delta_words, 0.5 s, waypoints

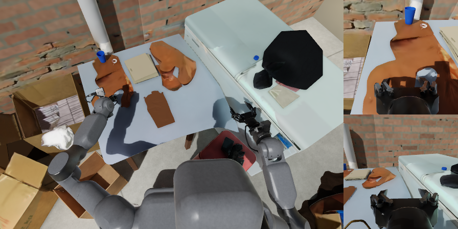R 356 974 548, -29 29 91, 95 -1 31, 88. L -403 1161 697, -22 75 63, 93 -3 36, 79. Camera 1175, 1 89 45, 100 -1 0

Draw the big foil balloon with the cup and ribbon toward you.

R open 1 L left 1 down 1 away 2 tipaway 0 close 1
